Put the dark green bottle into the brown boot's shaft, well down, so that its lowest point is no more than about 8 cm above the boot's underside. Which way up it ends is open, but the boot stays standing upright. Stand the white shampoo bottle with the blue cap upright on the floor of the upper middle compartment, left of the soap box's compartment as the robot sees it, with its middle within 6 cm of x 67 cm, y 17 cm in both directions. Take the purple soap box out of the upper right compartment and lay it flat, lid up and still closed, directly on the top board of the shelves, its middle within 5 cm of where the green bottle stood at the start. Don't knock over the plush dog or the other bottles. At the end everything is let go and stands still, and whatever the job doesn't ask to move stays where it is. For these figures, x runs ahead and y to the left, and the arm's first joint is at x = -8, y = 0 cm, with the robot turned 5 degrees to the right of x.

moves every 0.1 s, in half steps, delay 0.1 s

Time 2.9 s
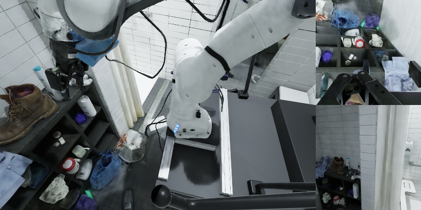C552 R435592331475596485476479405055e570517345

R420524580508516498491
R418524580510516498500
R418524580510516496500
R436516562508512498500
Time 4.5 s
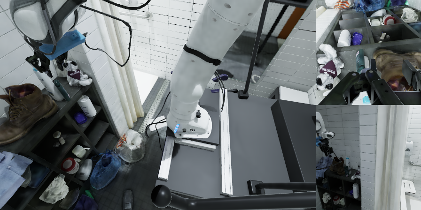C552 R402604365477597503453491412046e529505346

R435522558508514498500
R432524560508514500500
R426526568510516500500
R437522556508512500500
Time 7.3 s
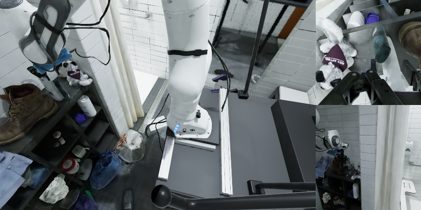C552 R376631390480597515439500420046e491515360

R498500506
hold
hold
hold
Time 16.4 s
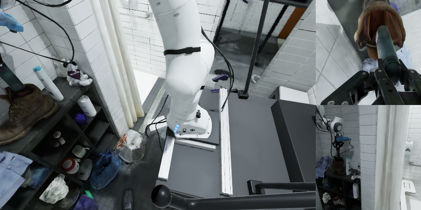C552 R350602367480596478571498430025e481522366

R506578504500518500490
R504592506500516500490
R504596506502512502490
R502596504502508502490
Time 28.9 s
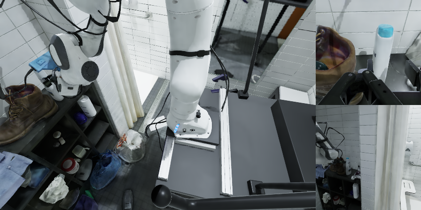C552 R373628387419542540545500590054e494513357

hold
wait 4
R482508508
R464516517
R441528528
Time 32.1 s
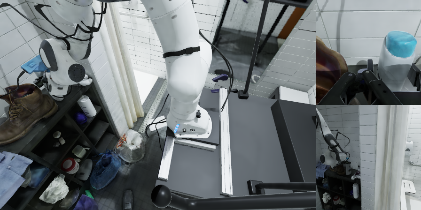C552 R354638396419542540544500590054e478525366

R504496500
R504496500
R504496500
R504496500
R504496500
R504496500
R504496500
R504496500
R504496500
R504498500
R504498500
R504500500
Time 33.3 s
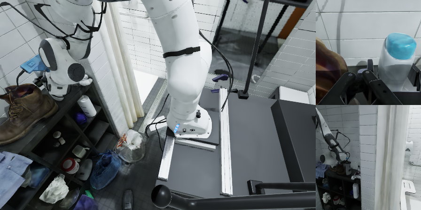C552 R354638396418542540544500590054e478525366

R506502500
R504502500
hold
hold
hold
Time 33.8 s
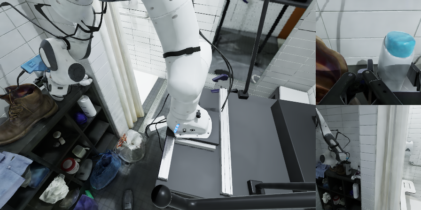C552 R354638396419543540544500590054e478524366

hold
R500498502500500500460
R500498502500500500460
R500498502500500500460
R500500500500500500460
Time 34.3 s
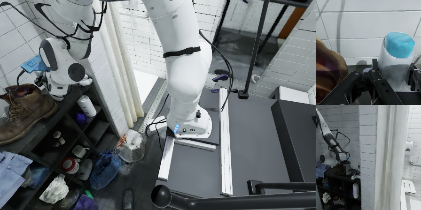C552 R354638396419542540544500590039e478524366

R500500500500500500462
R500500500500500500462
R500500500500500500462
hold
R502480498
R506460498
R530448485
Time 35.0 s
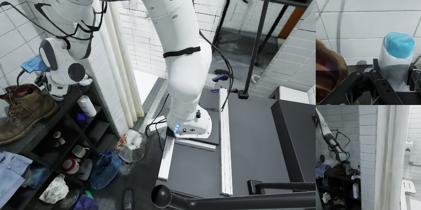C552 R355638396419543540544500590038e479523365

R549436473
R551440473502498504490
R565450462504498506490
R573460456504498508490
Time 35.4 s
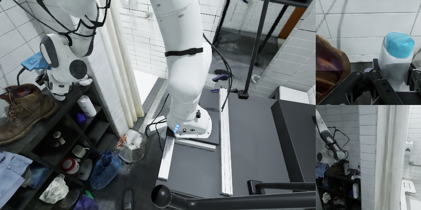C552 R361633393419544539544500590038e485519363

R581466452504498510490
R561468462502500510490
R561464460502500512490
R561460458502500514490
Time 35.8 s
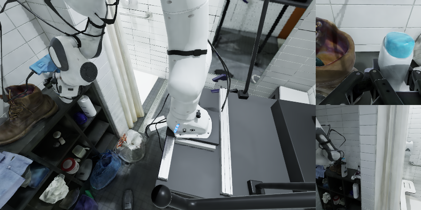C552 R372633388419545539543498590038e491515360

R569458454502500516490
R553460463502500514490
R551468455502500516490
R551474449502500516490
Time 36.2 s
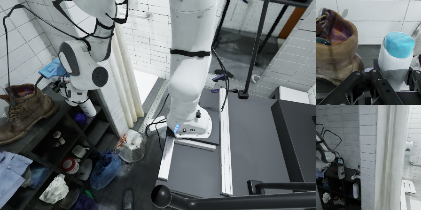C552 R383633382419543539542498591038e499511355

R552484441502498518490
R534506433500498518490
R514522434501498520490
R494536434502498518490
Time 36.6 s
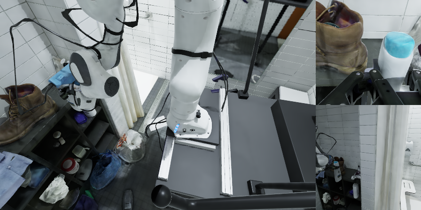C552 R391635375417540539542498591038e501510353

R481528452500498516490
R469542453500498514490
R463550453498498514490
R457562447498498516490
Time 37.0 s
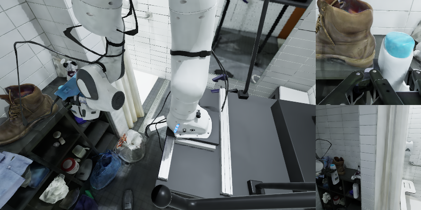C552 R393643367415536539541497591038e494513352

R457548453496498514490
R453554449496498514490
R451558445498498514490
R448566439498498516490
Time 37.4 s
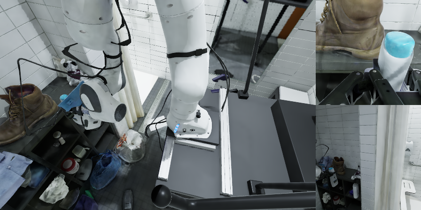C552 R392651362414534538540497592038e485518352

R455554449496498514490
R455560447496498512490
R455564447498498514490
R452570441498498516490
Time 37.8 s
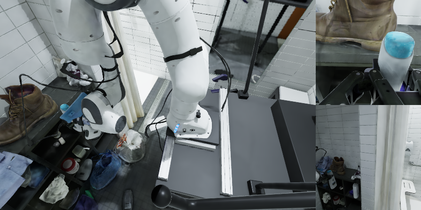C552 R390660356413531537539497592038e474526352

R459556449496498514490
R459564445496500512490
R459566445498500514490e435584460
R456570441498500516490e435594452
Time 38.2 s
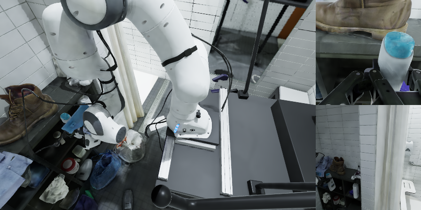C552 R387670350412529537538497593038e465535350

R461556449498498514490
R463564449498498514490
R463568451498498514490
R461574449498498516490
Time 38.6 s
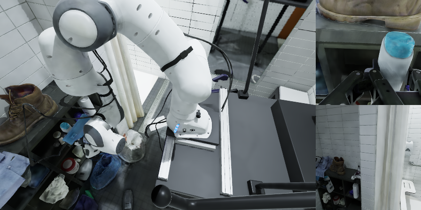C552 R385679343410526536537498593038e458545345

R465560459498498514490
R465566455500498514490e467592447
R465570453500498516490e472598441
R463576445500498516490
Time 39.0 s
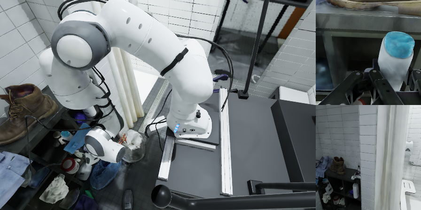C552 R383689337410524536536498593038e453556342

R467560453500498516490
R457558463498498514490
R449550477498498514490
R442542488498498514490
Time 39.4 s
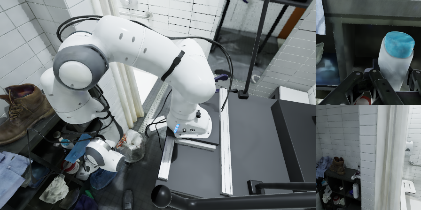C552 R380698331409522535535498594038e451567336

R444538489500498514490
R450534485500496512490e497558468
R456528485500494510490e499546468
R460520485500494508490
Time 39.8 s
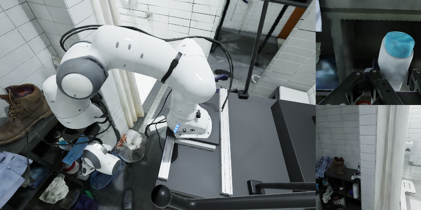C552 R374702332409519537537499593038e449573335

R462514487498494506490
R464512491498496506490
R466510493498496504490
R468512495498494504490
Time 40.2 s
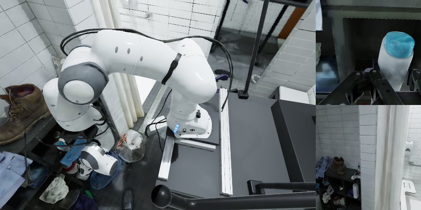C552 R371704332409518536537499593038e449576334

R474512493498494504490
R478510491500494504490e503518478
R482510488500494504490e503516478
R484508486500494506490
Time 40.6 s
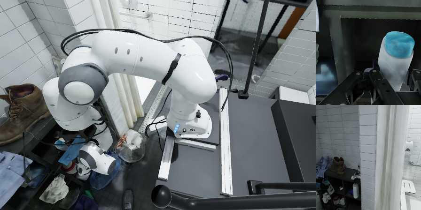C552 R369704333409518536537499593038e449577334

R488506484498494506490
R488506486498496506490
R490506488498496504490
R492504492
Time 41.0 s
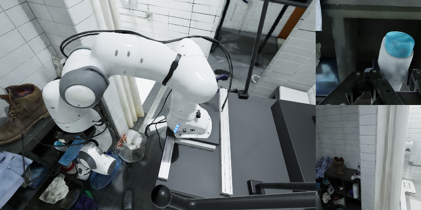C552 R368705332408517535536499593038e449577332

R496504496
hold
hold
hold
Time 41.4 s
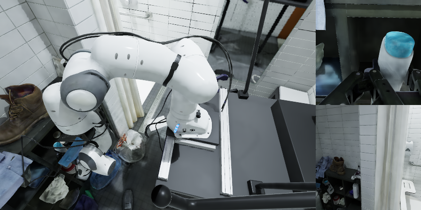C552 R367705331407516534535500594038e450579331

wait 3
R484498506
R466500513
R444502519
R431504524
R423508526
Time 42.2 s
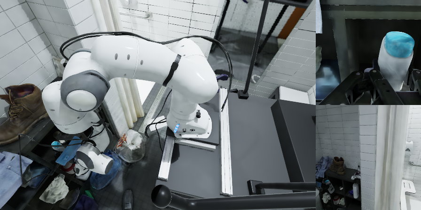C552 R363705332408516534535501594038e449579332

R423512526e496532510
R429516524502500496490e496532508
R434518518502500492490
R442518512502498488490
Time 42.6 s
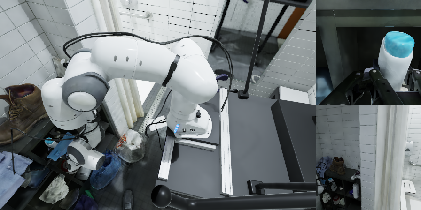C552 R352705337408517535536502593038e449581334

R448518509500498484490
R452518513497500478490
R456518517497500476490
R466512515500500482490e496502518
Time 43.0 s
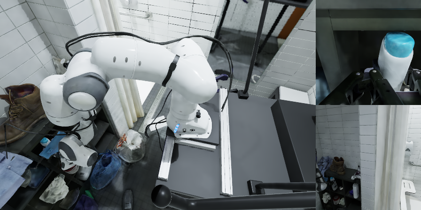C552 R344708338410527533535502594038e448582336

R472510515498500482490e496500516
R478508509498500482490
R480508507500500482490
R482504508500502484490
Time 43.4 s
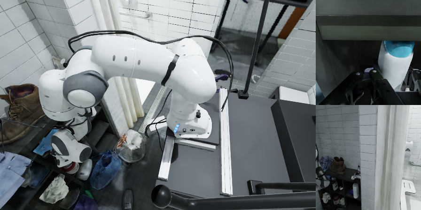C552 R341709340411534532534502594038e448582338

R484504510500502486490
R486508510500502486490
R490510510502502490490
R494514508502502492490
